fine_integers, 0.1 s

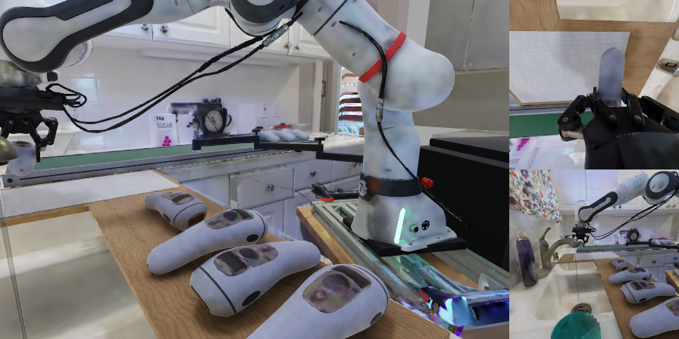R 808 -153 111, 19 -21 -96, 89 45 8, 57. Camera 400 591 237, -16 -96 -22, -99 17 0
80759,-15274,11098,15074,24343,-1056,5700

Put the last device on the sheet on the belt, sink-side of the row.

80110,-14923,12021,15057,24479,-934,1708
